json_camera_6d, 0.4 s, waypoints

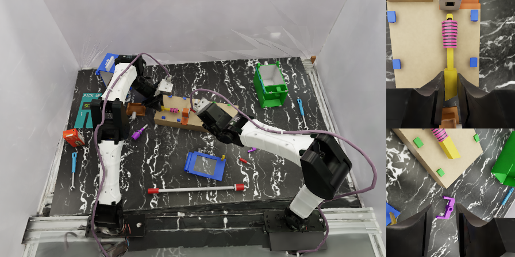R 124 -5 972, 2 -22 98, 63 -76 -18, 33. L -133 -90 1099, 67 50 55, -21 84 -51, 16. Camera 967, -3 -51 -86
{"right": {"position": [0.124, -0.005, 0.972], "rotation": [-0.778, -0.616, -0.123, 0.628, -0.758, -0.178], "gripper": 0.033}, "left": {"position": [-0.133, -0.090, 1.099], "rotation": [0.715, -0.227, -0.661, -0.206, 0.836, -0.509], "gripper": 0.016}}

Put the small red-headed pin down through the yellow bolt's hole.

{"right": {"position": [0.150, 0.045, 0.988], "rotation": [-0.776, -0.620, 0.114, 0.631, -0.766, 0.122], "gripper": 0.028}, "left": {"position": [-0.133, -0.090, 1.096], "rotation": [0.713, -0.228, -0.663, -0.205, 0.836, -0.509], "gripper": 0.000}}
